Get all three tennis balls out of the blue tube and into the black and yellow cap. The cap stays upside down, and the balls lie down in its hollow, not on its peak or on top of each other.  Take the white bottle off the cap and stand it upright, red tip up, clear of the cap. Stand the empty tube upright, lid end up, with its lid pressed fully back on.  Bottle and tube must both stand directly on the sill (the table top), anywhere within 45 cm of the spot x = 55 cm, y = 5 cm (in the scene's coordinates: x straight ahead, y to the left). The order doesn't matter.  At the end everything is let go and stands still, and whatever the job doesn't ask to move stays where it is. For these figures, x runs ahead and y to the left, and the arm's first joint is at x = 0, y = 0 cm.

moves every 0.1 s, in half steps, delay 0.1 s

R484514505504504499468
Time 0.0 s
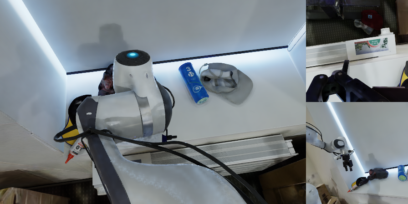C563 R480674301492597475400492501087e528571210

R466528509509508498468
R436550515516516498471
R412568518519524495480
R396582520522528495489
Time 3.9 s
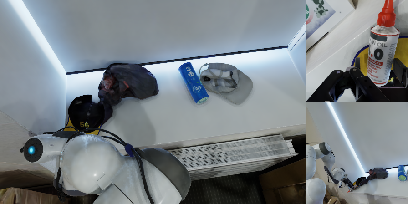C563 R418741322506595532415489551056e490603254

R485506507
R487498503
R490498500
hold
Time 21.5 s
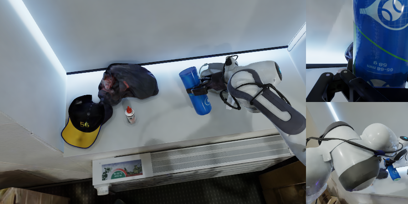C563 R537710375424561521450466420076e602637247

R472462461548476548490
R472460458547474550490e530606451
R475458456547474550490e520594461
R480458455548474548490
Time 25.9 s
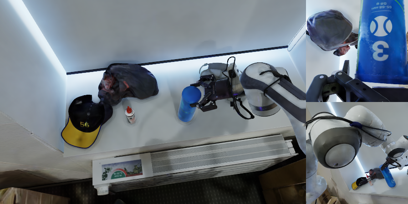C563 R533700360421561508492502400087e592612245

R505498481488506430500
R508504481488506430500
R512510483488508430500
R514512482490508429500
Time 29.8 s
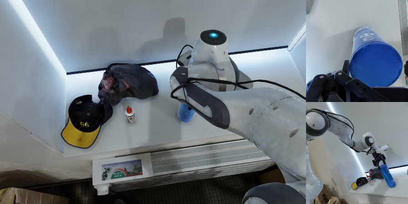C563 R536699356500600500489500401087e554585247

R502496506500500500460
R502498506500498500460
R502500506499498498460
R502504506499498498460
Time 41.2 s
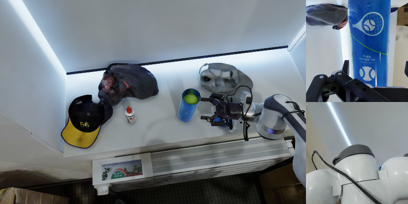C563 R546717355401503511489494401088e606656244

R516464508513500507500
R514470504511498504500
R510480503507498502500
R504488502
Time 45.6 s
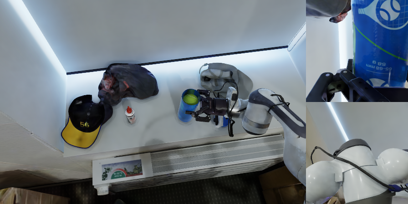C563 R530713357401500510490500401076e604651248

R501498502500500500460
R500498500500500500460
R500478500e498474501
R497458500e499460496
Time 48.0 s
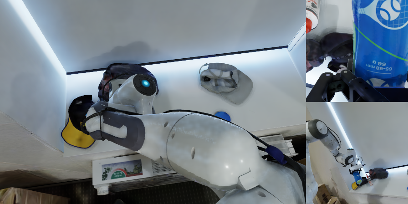C563 R446704333456590508445480419076e531583248

R407574507481562482490
R401582507480562485490
R397590508480562485490
R398598509481562482490
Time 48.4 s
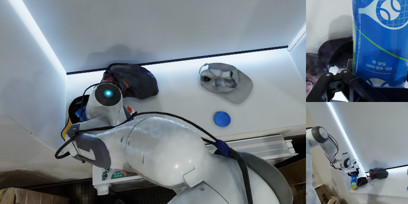C563 R432710333468594513422481441076e516586251

R408600509482558484490
R419600507481552482490
R442590507483542485490
R460580511486532486490
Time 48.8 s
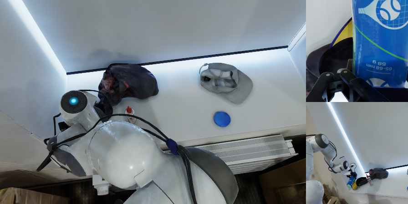C563 R418718333477596514408483465076e503592253

R483568511490520487490
R499558508491512489490
R508552504493508491490
R513548500493506491490
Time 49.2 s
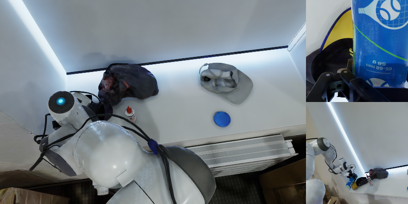C563 R415721334479597514405484472076e498596254

R512546496493504491490
R509546493493502491490
R506542495495502494490
R502530499
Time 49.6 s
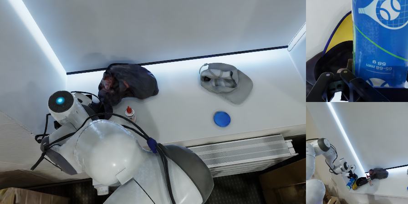C563 R416724334483598512405486473076e497598255

R500516500
hold
R500494500
R500490497
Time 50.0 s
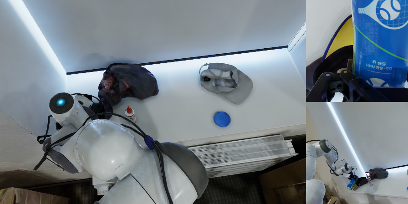C563 R416727334483598512404487474076e496600256

R502492496
R503494495
R503494495
R505496496
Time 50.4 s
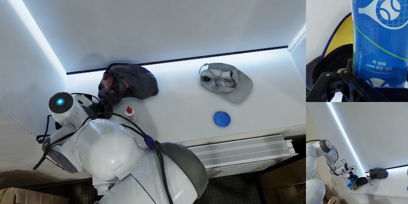C563 R416727334483598512404487474076e496600257

R505496496
R505496496
R505496496
R503498495
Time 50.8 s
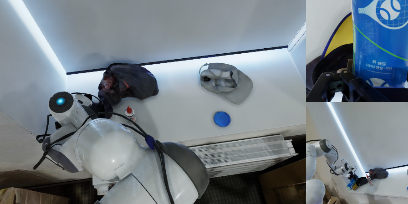C563 R416726335483598512404487474076e496600257

R503500495
R503502495
R503502498
hold
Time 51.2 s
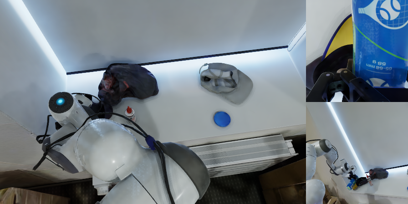C563 R416726334483598511404487474076e496599256

hold
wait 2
R495512509493500498490
R491526517488502497490
R487534523482502494490
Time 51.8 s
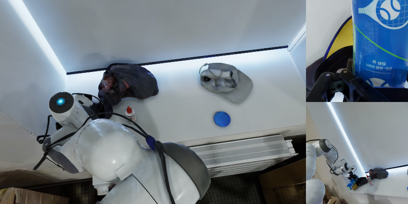C563 R417727333485598510404488474076e496600257

R479540532478504495490
R474542531472504494490
R471544528471504495490
R469538525468502495490
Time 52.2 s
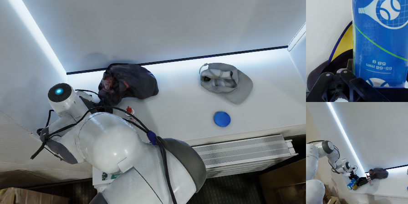C563 R418730336491600500403491479076e496605261

R469532522469500496490
R468524518468498498490
R468518515469498499490
R470516514476498501490
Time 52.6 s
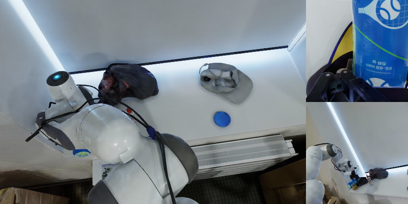C563 R418731337496599486402493482076e494612266

R470516511482498504490
R472518507488498504490
R476518501490498503490
R479516499492500503490
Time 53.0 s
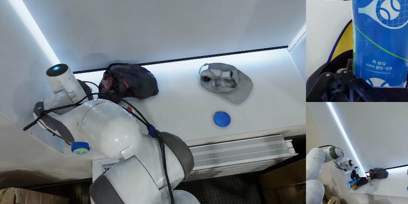C563 R418731338497598481402494482076e493617268

R480514498492502503490
R489512499496510501490
R497506500498518497490
R507504499499528493490
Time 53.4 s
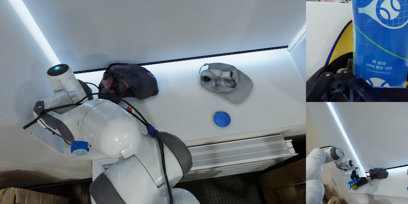C563 R417733337497598478401493485076e493618269

R516502498500536490490
R523502494500540490490
R527498489501542489490
R527496489501538489490
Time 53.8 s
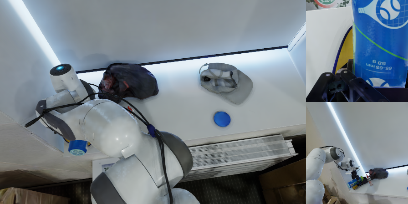C563 R420734337497597477400498503076e493617269

R524492489503534490490
R517492492503526495490
R512494493503518498490
R505496493503512498490
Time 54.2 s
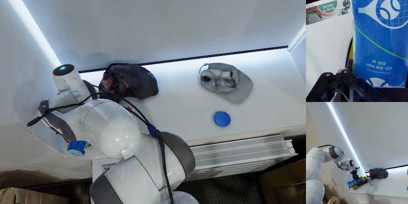C563 R423733336498597477401502515076e494615268

R503498495504508499490
R495500491504504499490
R490500487504500502490
R483500478504494505490
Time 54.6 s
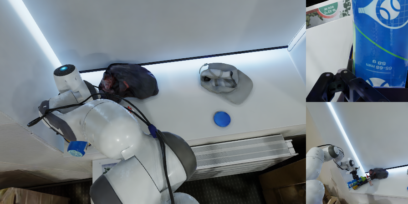C563 R424733335498597477401502516076e494614267

R476500470503488508490
R473498463502484509490
R475496461501482512490
R479496463501482512490
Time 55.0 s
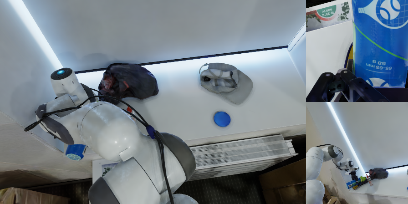C563 R420733331497597476400500510076e493613266

R484494464500484510490
R490492465500484510490
R490492465500486510490
R494492467500488510490
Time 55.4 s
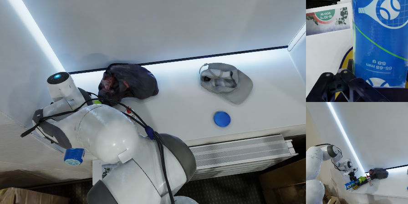C563 R418733326496597475400497502076e494611265

R496492470499488511490
R499490476504490512490
R502490480510492513490
R506488488520492512490
